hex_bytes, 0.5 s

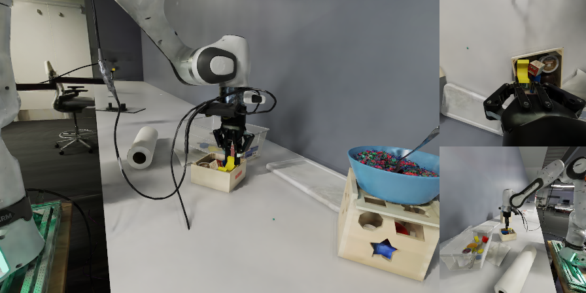R 50 281 711, 3 100 -7, -79 7 61, 30. Camera 362, 1 32 95, 100 -4 0

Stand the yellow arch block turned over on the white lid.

82E7C46107FB7DC7F8FF2
